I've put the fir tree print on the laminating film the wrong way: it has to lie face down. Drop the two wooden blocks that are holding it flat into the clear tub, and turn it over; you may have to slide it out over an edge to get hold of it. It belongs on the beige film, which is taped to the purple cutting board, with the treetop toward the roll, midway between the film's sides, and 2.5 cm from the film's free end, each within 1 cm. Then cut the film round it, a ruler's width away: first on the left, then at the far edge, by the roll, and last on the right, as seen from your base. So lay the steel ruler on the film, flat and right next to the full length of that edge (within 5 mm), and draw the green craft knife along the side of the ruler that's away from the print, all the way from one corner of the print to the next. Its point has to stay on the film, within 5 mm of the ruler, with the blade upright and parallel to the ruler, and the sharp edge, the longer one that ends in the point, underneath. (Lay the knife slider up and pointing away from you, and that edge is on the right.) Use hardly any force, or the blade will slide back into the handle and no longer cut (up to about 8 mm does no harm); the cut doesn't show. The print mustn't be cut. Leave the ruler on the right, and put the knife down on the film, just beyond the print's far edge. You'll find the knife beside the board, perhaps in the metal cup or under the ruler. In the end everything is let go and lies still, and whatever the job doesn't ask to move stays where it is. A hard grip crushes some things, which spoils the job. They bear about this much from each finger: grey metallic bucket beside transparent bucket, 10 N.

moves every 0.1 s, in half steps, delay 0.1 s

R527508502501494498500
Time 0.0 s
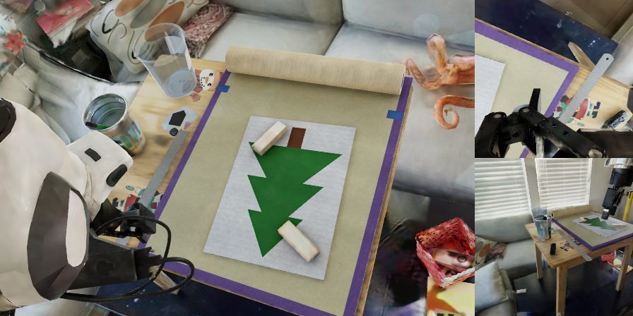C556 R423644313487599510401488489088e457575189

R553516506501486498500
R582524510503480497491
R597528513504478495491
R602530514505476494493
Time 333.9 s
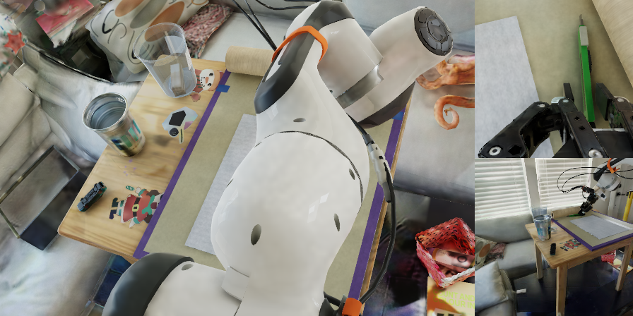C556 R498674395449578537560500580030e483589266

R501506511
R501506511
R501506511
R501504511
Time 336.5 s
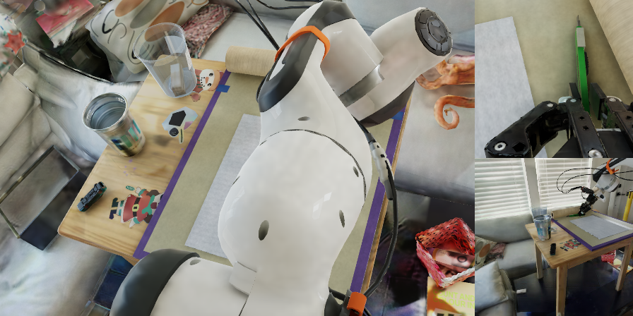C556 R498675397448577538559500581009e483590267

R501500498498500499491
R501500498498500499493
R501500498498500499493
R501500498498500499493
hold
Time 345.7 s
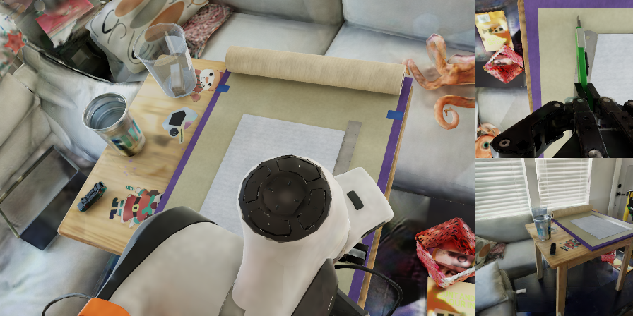C556 R499657310504597523406496534007e442576190

R502510515489500504493
R501508511490500502493
R502506507493500502493
R500504503493502502493
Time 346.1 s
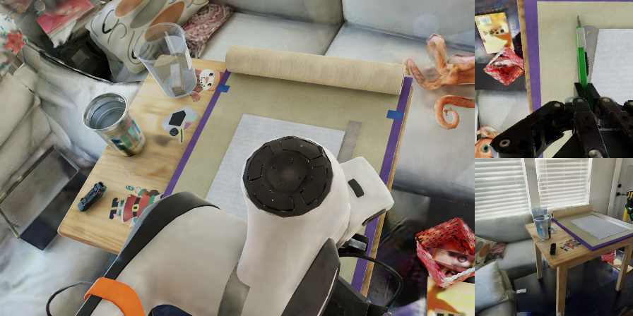C556 R500657312504598520406497534007e443574193

R498504499
R498504496
R500506500
R500508506493500502493
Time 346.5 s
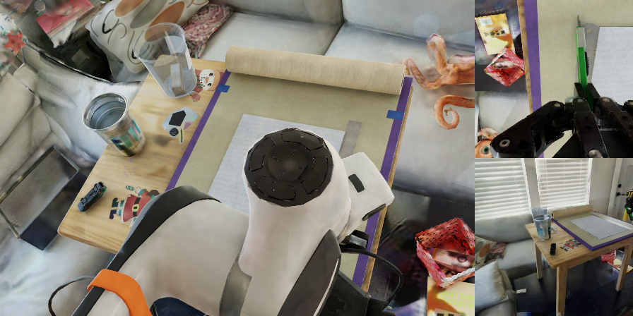C556 R500657313504598519406497535007e444574195

R502510510493500502493
R504512514492500501493
R502512513493500502493
R502510510
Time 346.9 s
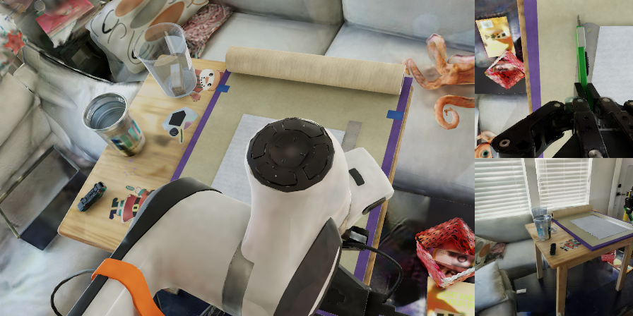C556 R500658314503599516406498535007e445573197

R502508504
R502506501
R502504501
R503504505
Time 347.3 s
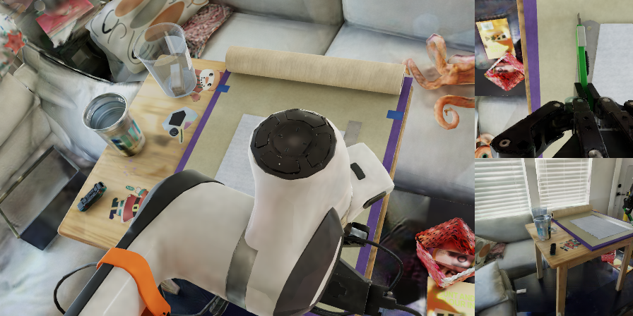C556 R501659315503599515406498535008e446572199

R504504511
R505504515
R507504519497500500493
R507504522
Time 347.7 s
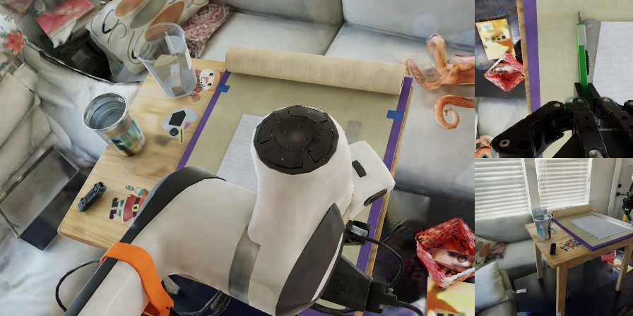C556 R501659316503599514406498535008e447572201

R509502523
R509502523
R510502522498500499493
R510500522
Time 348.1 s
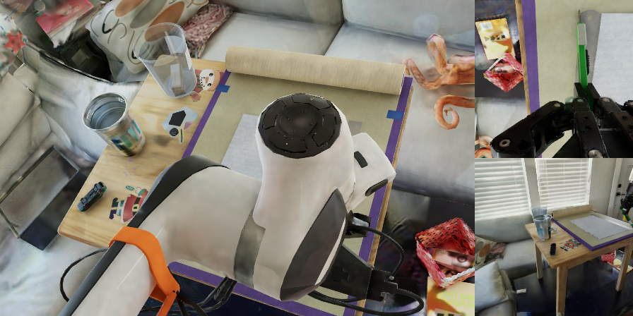C556 R502660319502599513406498535007e449571205

R512500523498500499493
R512500523
R512500523497500500493
R512500523
